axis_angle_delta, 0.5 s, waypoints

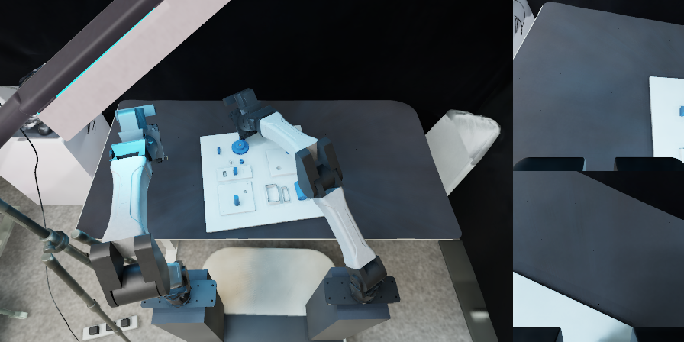R 540 80 40, 59 36 -73, 52 -85 0, 12. L 329 317 197, 70 15 -70, 21 -98 0, 0. Camera -194 41 917, 55 -1 -84, -2 -100 0

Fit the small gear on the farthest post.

right position: 0.1 0.1 -0.4; rotation: -0.34 0.93 0.15 0.2; gripper: 0.0
left position: 0.0 0.0 0.0; rotation: -0.07 0.97 -0.23 0.1
